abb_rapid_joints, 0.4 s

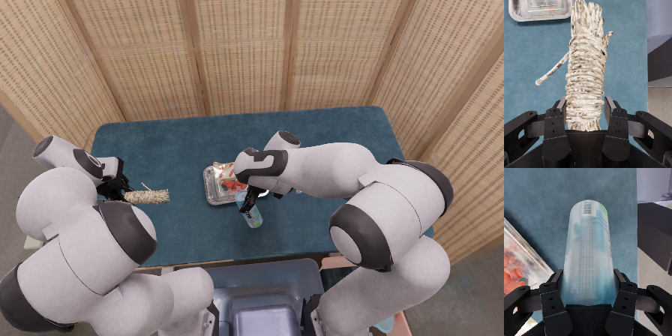R joints 23 1 10 -145 45 141 55, 352 51 138, -18 42 -89, -94 19 28, 54. L joints 17 -13 20 -145 -15 122 84, 348 435 204, 3 -34 -94, -100 -10 1, 41. Camera -139 25 1130, 54 0 -84, -2 -100 -1
T_ROB_R: MoveAbsJ [22.7,0.8,9.6,-145.1,45.3,141.1,54.8], vmax, fine, tool0;
T_ROB_R: g_MoveTo 53.9;
T_ROB_L: MoveAbsJ [16.6,-12.8,20.0,-145.4,-15.1,121.8,84.2], vmax, fine, tool0;
T_ROB_L: g_MoveTo 40.8;

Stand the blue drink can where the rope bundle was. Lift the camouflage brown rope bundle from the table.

T_ROB_R: MoveAbsJ [26.0,10.8,16.5,-134.1,69.3,144.4,20.0], vmax, fine, tool0;
T_ROB_R: g_MoveTo 13.6;
T_ROB_L: MoveAbsJ [16.5,-14.1,19.8,-146.0,-14.7,121.7,82.8], vmax, fine, tool0;
T_ROB_L: g_MoveTo 0.8;
